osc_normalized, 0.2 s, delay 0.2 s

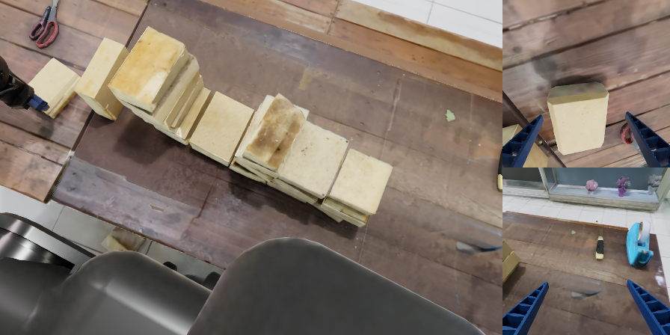R 341 -418 247, 77 30 -57, 36 -93 0, 101. L 227 647 80, 11 15 -98, 13 98 17, 100. Camera 123 33 885, 22 12 -97, 46 -89 0

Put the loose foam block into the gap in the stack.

[0.000, 0.000, 0.000, 0.000, 0.000, 0.000, -1.00, 0.011, 0.017, -0.141, 0.001, -0.001, -0.004, -1.00]
